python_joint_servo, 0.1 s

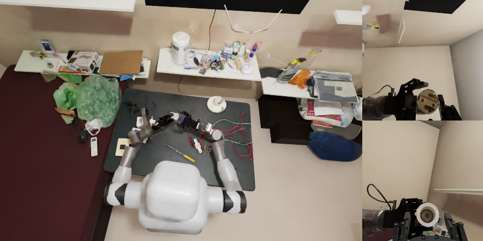R joints 13 18 -23 -83 38 -29 60, 418 11 276, 18 87 45, 94 -29 19, 60. L joints 4 17 7 -104 -122 50 -2, 424 43 276, 47 -81 33, -9 33 94, 35. Camera 25 -13 1238, 36 1 -93, 6 -100 2
right.servo_j([0.220, 0.322, -0.398, -1.442, 0.658, -0.505, 1.043])
right.gripper.move(0.060)
left.servo_j([0.066, 0.302, 0.114, -1.823, -2.137, 0.871, -0.038])
left.gripper.move(0.035)

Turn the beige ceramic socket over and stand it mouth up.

right.servo_j([0.231, 0.315, -0.410, -1.450, 0.643, -0.498, 1.024])
right.gripper.move(0.059)
left.servo_j([0.063, 0.300, 0.113, -1.824, -2.140, 0.870, -0.037])
left.gripper.move(0.000)
